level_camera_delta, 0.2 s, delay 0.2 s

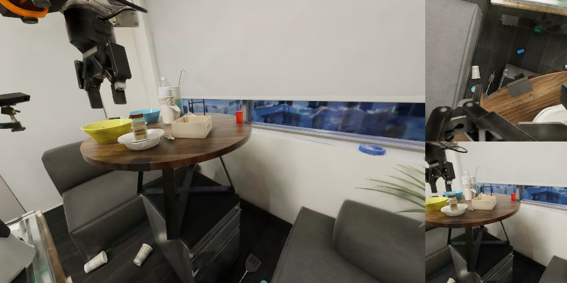R -224 32 313, 4 98 -19, -89 12 44, 88. Camera 190, -2 36 93, 100 5 0

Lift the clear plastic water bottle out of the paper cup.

R501444586533479498500
